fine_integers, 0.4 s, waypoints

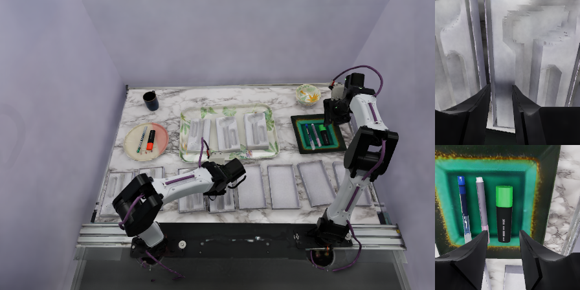R 446 -423 98, 40 1 -92, 2 -100 0, 39. L 194 97 46, 43 14 -89, 3 -99 -14, 27. Camera -151 58 962, 51 1 -86, -4 -100 -3
44616,-42326,9807,-30669,-293,-6433,3896,19407,9658,4581,-29214,-37,-6708,2700

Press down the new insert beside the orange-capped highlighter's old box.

44618,-42327,9817,-30667,-292,-6435,3934,19293,9115,2623,-29505,228,-6219,412
